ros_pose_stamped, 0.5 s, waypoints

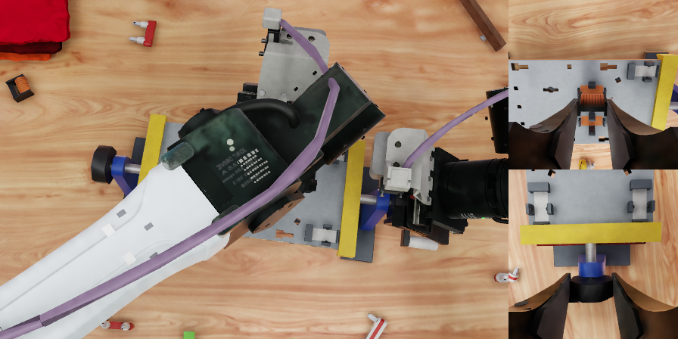R 269 -161 116, 10 70 -71, 99 -14 1, 44. L 314 -23 157, 52 -8 -85, -14 -99 1, 30. Camera 148 -1 755, 24 0 -97, 0 -100 0
right_pose: {position: {x: 0.2690, y: -0.1608, z: 0.1159}, orientation: {x: -0.696, y: -0.607, z: -0.292, w: 0.249}}
right_gripper: {position: 0.0441}
left_pose: {position: {x: 0.3135, y: -0.0234, z: 0.1574}, orientation: {x: 0.960, y: -0.065, z: 0.270, w: 0.025}}
left_gripper: {position: 0.0297}

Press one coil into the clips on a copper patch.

right_gripper: {position: 0.0000}
left_pose: {position: {x: 0.3139, y: -0.0240, z: 0.1401}, orientation: {x: 0.965, y: -0.070, z: 0.254, w: 0.009}}
left_gripper: {position: 0.0000}
